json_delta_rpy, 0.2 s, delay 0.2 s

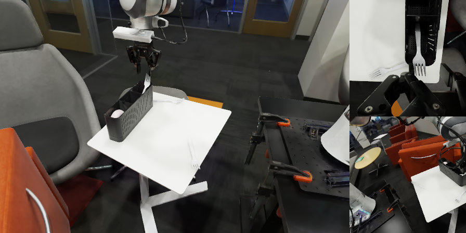R 654 -260 155, 0 8 -100, 98 -18 -1, 48. Camera 403 480 532, 13 -78 -61, -98 -18 2

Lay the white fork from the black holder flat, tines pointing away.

{"arm": {"position": {"x": 0.5, "y": 2.1, "z": -0.4}, "rotation": {"roll": -7.8, "pitch": 1.5, "yaw": -0.2}, "grip": 0.54}}
